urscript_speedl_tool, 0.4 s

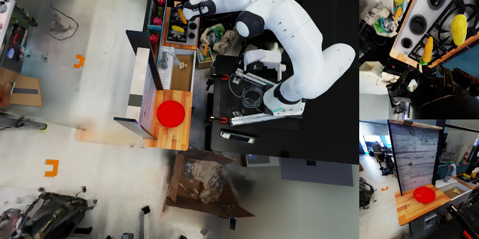R 45 1026 998, -24 89 38, -85 0 -53, 63. Camera 1144, 2 98 21, 100 -2 0

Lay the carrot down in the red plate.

speedl(in_tool([0.027, 0.005, 0.049, 0.01, 0.00, 0.02]), a=5)
rq_move(74)
